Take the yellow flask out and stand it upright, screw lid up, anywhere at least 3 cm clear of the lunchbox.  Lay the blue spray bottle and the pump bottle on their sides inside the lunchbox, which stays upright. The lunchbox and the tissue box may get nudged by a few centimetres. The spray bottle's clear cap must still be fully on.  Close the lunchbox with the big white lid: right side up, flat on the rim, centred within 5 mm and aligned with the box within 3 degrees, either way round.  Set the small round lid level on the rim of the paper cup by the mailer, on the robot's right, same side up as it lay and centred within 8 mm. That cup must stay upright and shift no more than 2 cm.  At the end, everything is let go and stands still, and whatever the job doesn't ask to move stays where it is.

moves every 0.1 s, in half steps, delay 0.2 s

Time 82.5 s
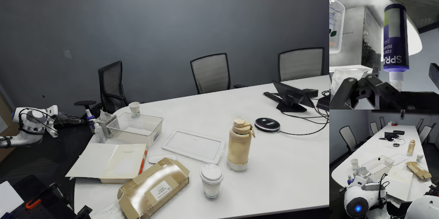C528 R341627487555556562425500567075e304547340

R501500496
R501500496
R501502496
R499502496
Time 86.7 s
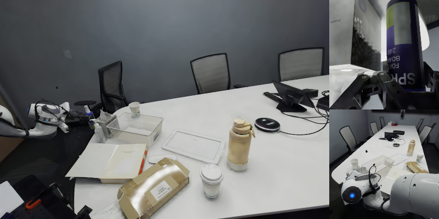C528 R351626499557555561427499569050e316542354

R513330468479486495490
R527338465466478488490
R544362464455470485490
R553384463446464484490
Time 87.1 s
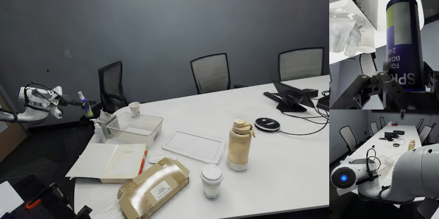C528 R350601500556556561425503566050e314524353

R561410464440460484490
R565428463436456483490
R574446462434454482490
R579458461435452480490
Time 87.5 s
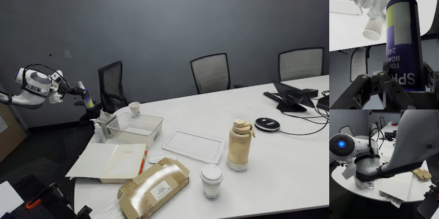C528 R359586498553564556417526550050e322505353

R591478457435450480490
R598494453434450478490
R610512450434448478490
R616524450432448477490
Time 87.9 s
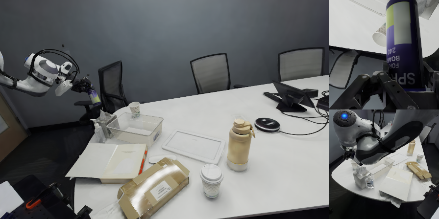C528 R372581495550574545414547519050e336493356

R620534450432448475490
R624540451432448475490
R627550450434448476490
R630558447434446476490
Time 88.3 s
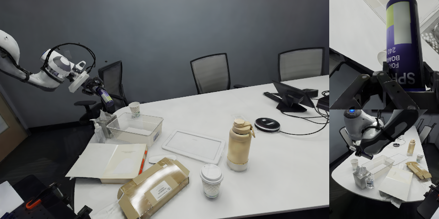C528 R392585489550581531420557481050e349490360

R633572444435448474490
R636586442437450474490
R629604444443454476490e552554534
R622616450446458478490
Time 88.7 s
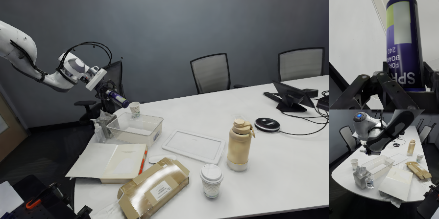C528 R413594480554583517436553444050e359492363

R601626464458466482490
R582632481467472485490
R554636501480480491490
R534638518489486494490
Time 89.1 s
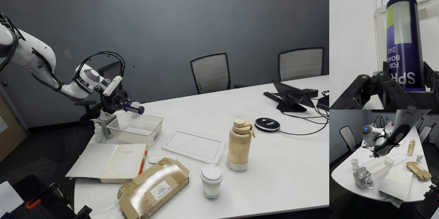C528 R431610471559580507453541422050e366500368

R525636527496490494490
R521632532497490495490
R516620533499492496490
R513610532501494498490
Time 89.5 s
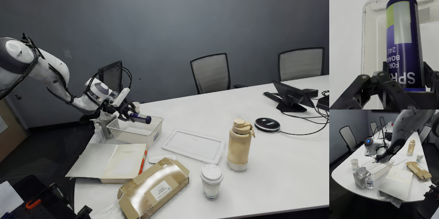C528 R437629471561579504458537417050e371514372

R509598528
R506588525
R503574522
R500562519
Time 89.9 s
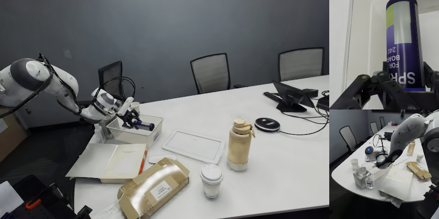C528 R439645473561579505460536416050e374529374

R497550514
R497540509
R496532507
R494526504
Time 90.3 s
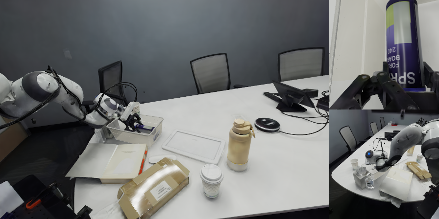C528 R440653475561579506460537416050e376538374

R493520502
R494516500
R494512498
R494510498
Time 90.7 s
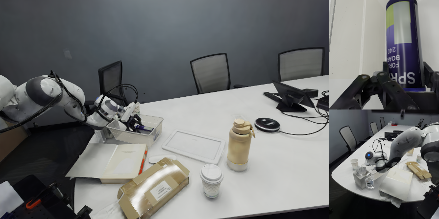C528 R441655476561579507461538416050e377542374

R493510496
R495510496
R496508499
R498504499
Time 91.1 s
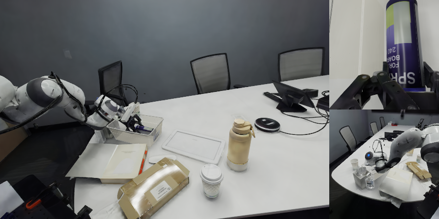C528 R440656476561579506460538417050e377543373

hold
hold
hold
hold
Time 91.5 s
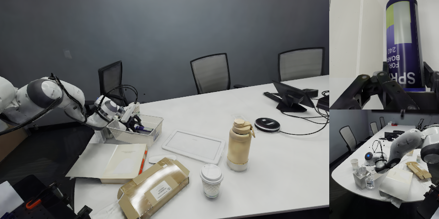C528 R440656476561579506460537416050e377544373

hold
R500500500500500500514
R500500500500500500511
R500500500500500500511
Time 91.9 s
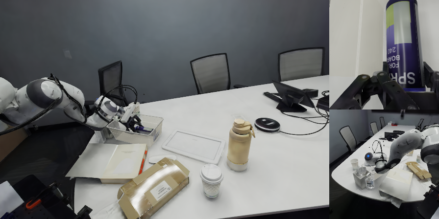C528 R440656476562579506461537416050e377544373

R500498500500500500505
hold
hold
R499482496
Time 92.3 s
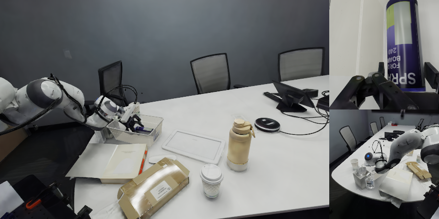C528 R440656476562579506461537416061e377544373

R499464491
R494428485
R489398475
R484366465
R477346454
R462340445507514504500
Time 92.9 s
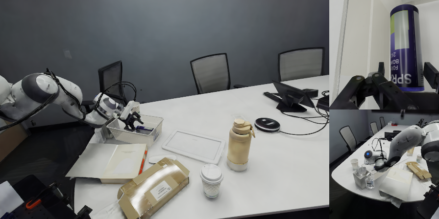C528 R440649477563578507461539416061e375537374

R447342438513528504500
R432368439525544506496
R421394440531558508500
R418422443537568508494
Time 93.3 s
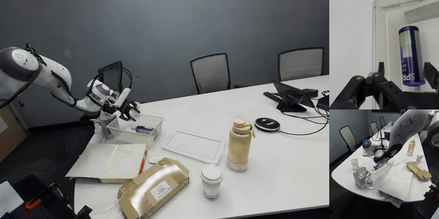C528 R438626476563577507456544422061e368518373

R420438448539572509500
R424446455542574508495
R427450461542576508500
R428452463542578506500
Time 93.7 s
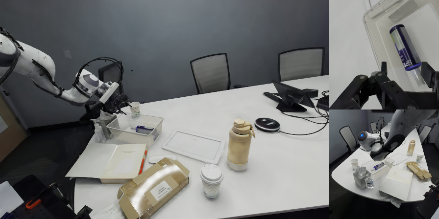C528 R426613473562578503434555449054e360506370

R429454466544578506500
R429458467544576506500e468460476
R430464470545576505500
R428470469542576506495
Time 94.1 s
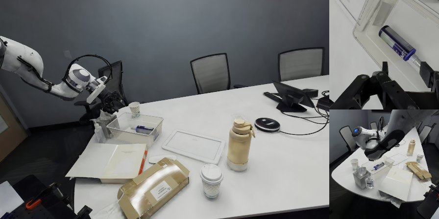C528 R416607472560580498420560490051e353503368

R428474469542578506495
R425482471542578506500
R426486475543578504500
R425492477543578504500
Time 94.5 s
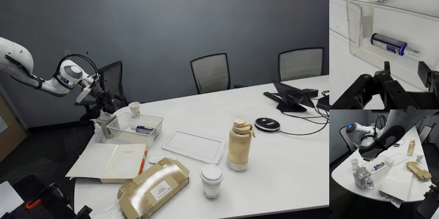C528 R405603471557582495423555533046e348501365

R425496477543576504500
R427504478543576504500
R427510478543578504500
R430516476542578501500
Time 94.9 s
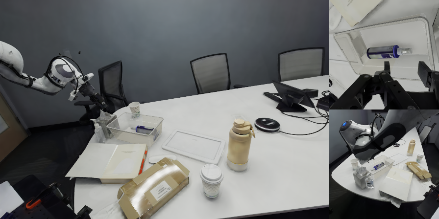C528 R392602470552585494441540570046e342500363

R432518475542578501500
R438520477538572500500e470496483
R444518477534566501500e472496484
R458516480529556501500
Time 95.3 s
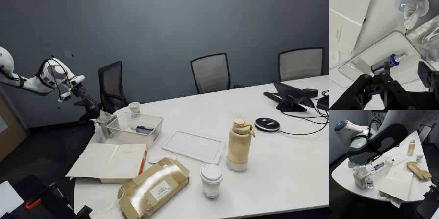C528 R380603470547588496472520594046e337501361

R468514481525548502500
R481510481517536499500
R489508484513528500500
R497508484509520499500
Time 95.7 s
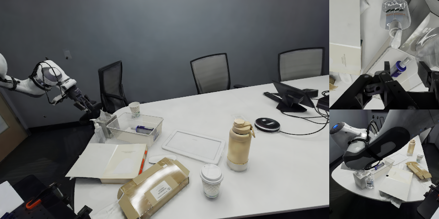C528 R371605469545589497497505600046e333501359

R503506484504514499500
R510506484503508499500
R510506484500506500500
R510506484
